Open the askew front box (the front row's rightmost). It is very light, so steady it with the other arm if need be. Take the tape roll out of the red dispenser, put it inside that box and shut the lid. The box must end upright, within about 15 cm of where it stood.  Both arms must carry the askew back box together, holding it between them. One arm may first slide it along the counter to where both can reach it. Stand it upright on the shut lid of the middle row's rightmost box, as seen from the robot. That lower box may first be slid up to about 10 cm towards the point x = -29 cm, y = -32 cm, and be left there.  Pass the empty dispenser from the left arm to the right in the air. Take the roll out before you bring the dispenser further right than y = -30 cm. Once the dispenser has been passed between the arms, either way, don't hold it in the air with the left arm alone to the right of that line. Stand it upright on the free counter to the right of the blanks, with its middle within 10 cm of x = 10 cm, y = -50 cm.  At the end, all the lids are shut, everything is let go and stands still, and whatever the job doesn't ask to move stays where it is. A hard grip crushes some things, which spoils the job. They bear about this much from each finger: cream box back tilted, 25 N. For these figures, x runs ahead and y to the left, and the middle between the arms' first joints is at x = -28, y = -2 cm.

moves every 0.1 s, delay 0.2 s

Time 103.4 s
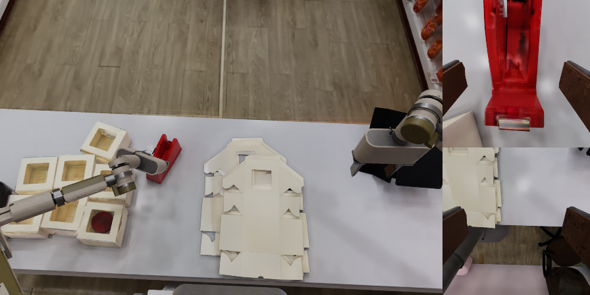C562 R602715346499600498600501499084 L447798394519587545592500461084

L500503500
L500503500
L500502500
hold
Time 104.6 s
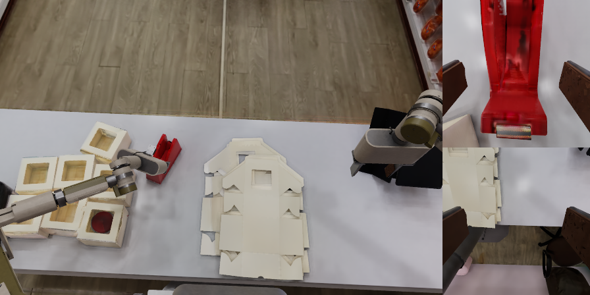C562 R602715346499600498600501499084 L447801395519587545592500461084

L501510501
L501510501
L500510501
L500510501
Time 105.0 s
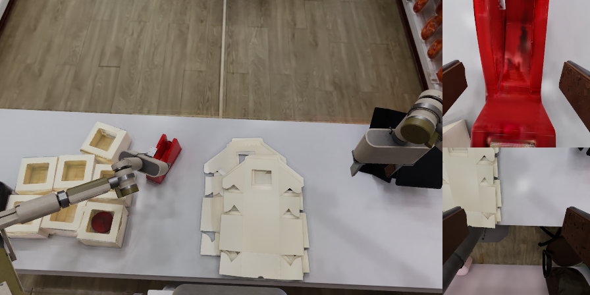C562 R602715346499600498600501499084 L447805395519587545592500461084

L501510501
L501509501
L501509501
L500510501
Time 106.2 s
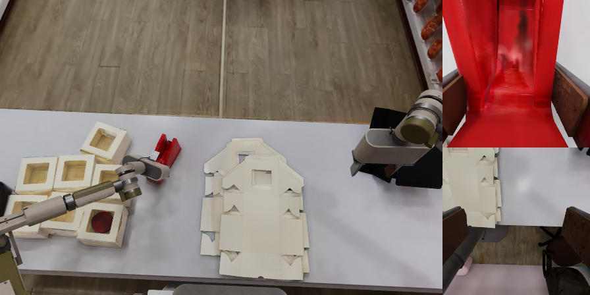C562 R602715346499600498600501499084 L448813396520587545592500461058

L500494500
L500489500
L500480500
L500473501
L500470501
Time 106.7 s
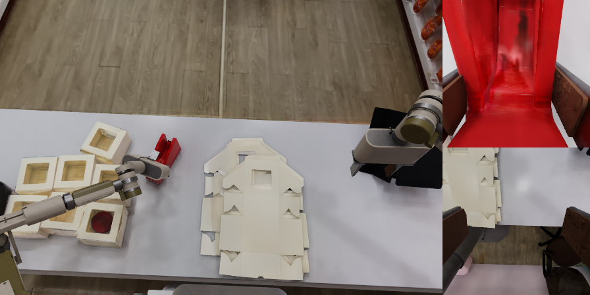C562 R602715346499600498600501499084 L448811395519587545592499461058

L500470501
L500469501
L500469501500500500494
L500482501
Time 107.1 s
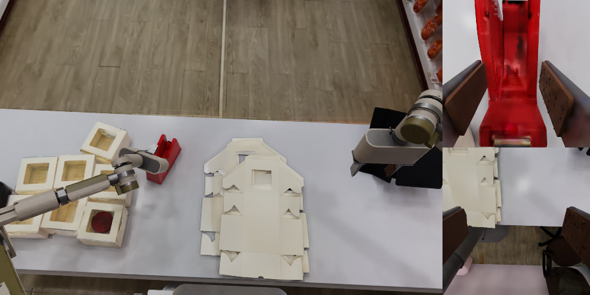C562 R602715346499600498600501499084 L448799396520587545592499461045

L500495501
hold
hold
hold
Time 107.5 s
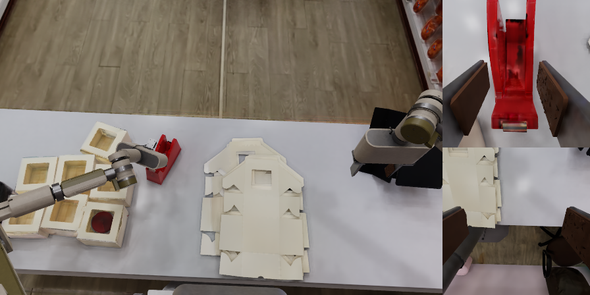C562 R602715346499600498600501499084 L448792396520587546592499461042

hold
L500500500500500500540
L500500500500500500540
L500500500500500500522
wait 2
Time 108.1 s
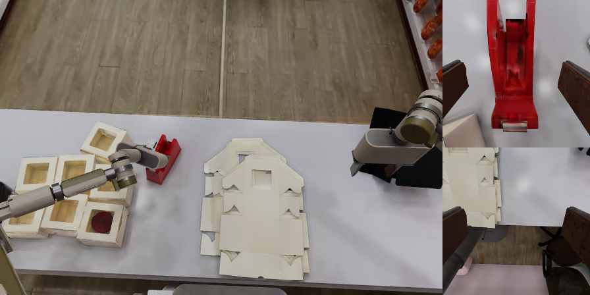C562 R602715346499600498600501499084 L448792396520587546592499461082

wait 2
L500503499
L500506498
L499506498
L499506498500499500500
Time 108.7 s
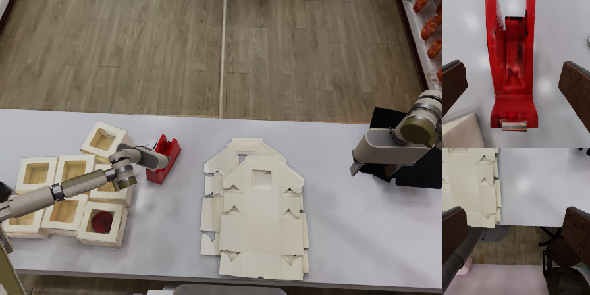C562 R602715346499600498600501499084 L448793396520587545592499461083

L499505498
L500505498
L500504499
L499504499500499500500
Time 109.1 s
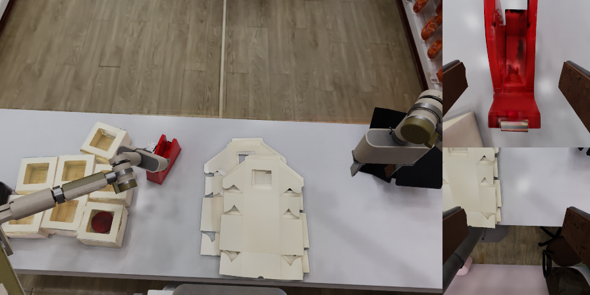C562 R602715346499600498600501499084 L448795395519587545592500461083

L499504499
L500503498
L500503499
L500503499
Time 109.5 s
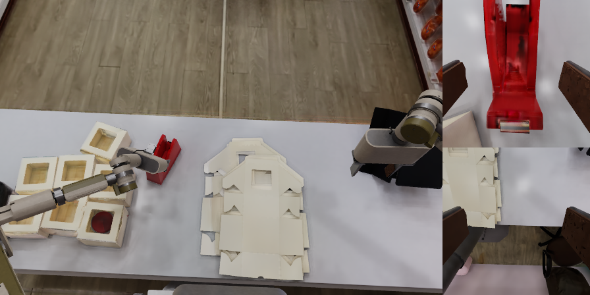C562 R602715346499600498600501499084 L447797394519587546593500462083

L500502499
L500502499
L500502500500499500500
L500502500
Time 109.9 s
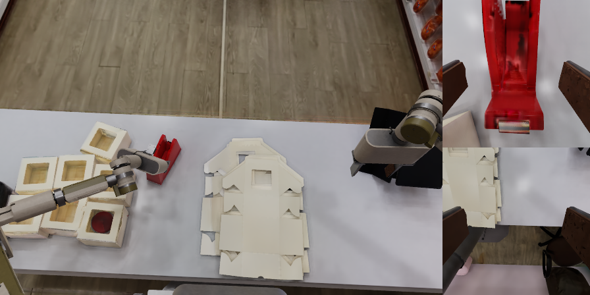C562 R602715346499600498600501499084 L447798394519587546593500462083

L500502499
L500502499
L499502499
L499502499
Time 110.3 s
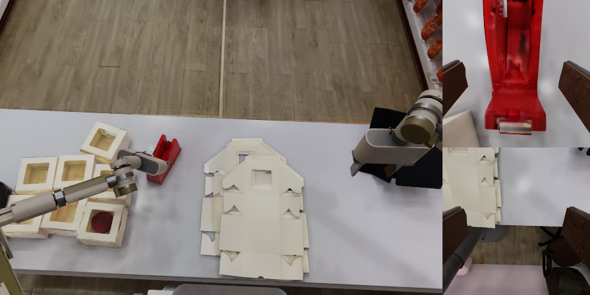C562 R602715346499600498600501499084 L447799394518587546593500463083

L500503499
L500503499
hold
hold
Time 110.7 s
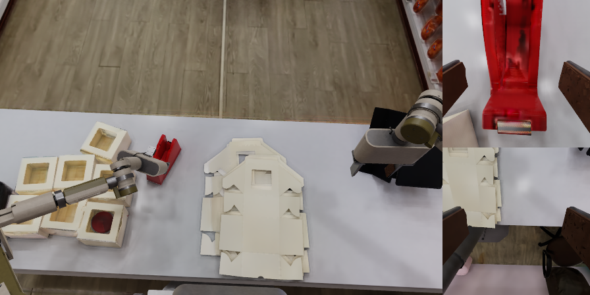C562 R602715346499600498600501499084 L447800393518587546593500463083

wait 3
L500504501
L500508501
L500510501
L501510501
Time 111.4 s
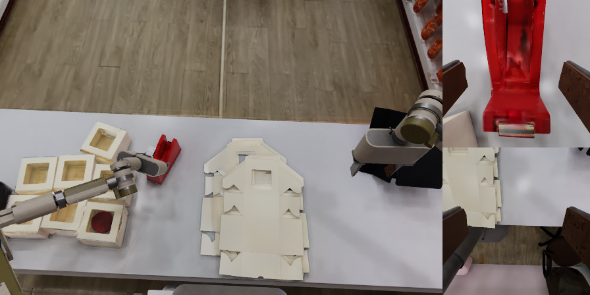C562 R602715346499600498600501499084 L446801394518587546593500463083

L501510501
L500510501
L500510501
L500510501
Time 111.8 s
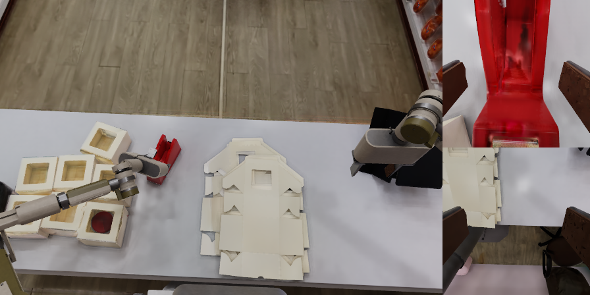C562 R602715346499600498600501499084 L447805394518587546593500463083

L501510501
L501510501
L501510501
L500510501
